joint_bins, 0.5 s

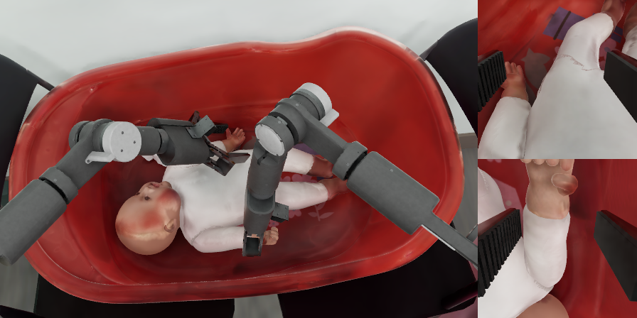R joints -41 104 46 -40 33 88 140, 466 13 100, -11 10 -99, -97 20 13, 55. L joints -130 -91 147 -49 -69 41 44, 650 14 120, 22 -69 -69, -91 -39 10, 71. Camera 175 76 1104, 41 -6 -91, -15 -99 0

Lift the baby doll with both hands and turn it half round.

131 121 127 108 133 145 134 191 133 145 127 95 139 137 107 246
